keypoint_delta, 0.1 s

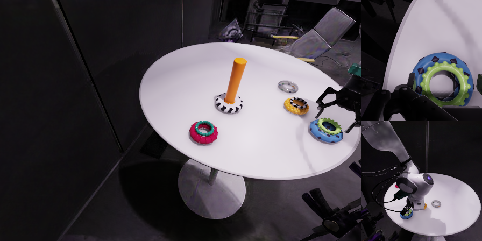R 490 419 379, -35 87 -35, -70 0 71, 83. Camera 464, 1 73 69, 100 -1 0

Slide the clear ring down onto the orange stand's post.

R499490500504498494497499501
